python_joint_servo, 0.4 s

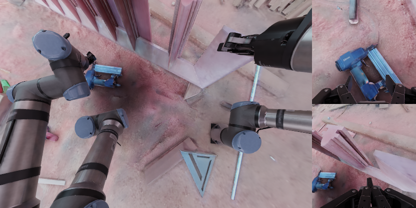R joints -9 -56 -107 -83 62 77, 307 -131 462, 52 29 -80, 5 -95 -32, 0. L joints -71 -56 -139 -56 105 -34, 324 456 203, 21 35 -91, 82 -57 -3, 71. Camera 94 40 740, 11 3 -99, 9 -100 -2
right.servo_j([-0.157, -0.972, -1.866, -1.441, 1.082, 1.342])
right.gripper.move(0.000)
left.servo_j([-1.240, -0.982, -2.422, -0.985, 1.839, -0.587])
left.gripper.move(0.071)

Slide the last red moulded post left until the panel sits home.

right.servo_j([-0.124, -1.017, -1.909, -1.412, 1.030, 1.526])
left.servo_j([-1.270, -1.030, -2.446, -0.962, 1.879, -0.713])
left.gripper.move(0.072)
